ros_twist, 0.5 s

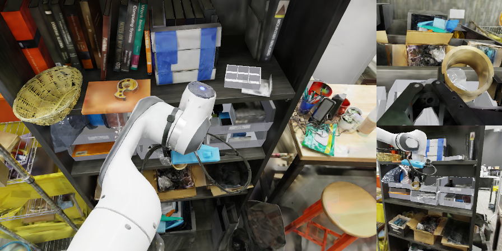R 423 89 325, 0 18 -98, -30 94 18, 55. Camera -16 3 1053, 63 8 -77, 13 -99 1

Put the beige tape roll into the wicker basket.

twist: {linear: {x: -0.024, y: 0.132, z: 0.196}, angular: {x: 0.28, y: -0.19, z: 0.01}}
gripper: {position: 0.014}
